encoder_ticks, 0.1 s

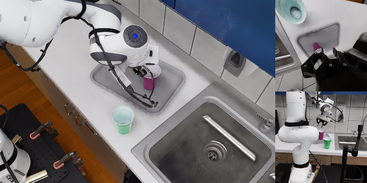R joints 6 4 -21 -126 36 134 -40, 575 -81 222, 26 34 -90, -1 93 36, 44. Camera 104 -623 1063, 39 43 -81, 74 -68 0
2112,2095,1806,619,2460,3568,1596,44

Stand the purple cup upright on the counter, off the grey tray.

2093,2183,1805,693,2519,3571,1547,45
